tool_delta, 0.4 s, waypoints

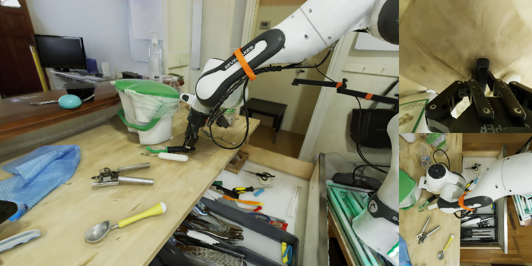R -34 395 648, -30 95 -4, 13 0 -99, 26. Camera 410, 2 45 89, 100 -5 0

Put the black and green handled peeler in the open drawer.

R502502499499500500474
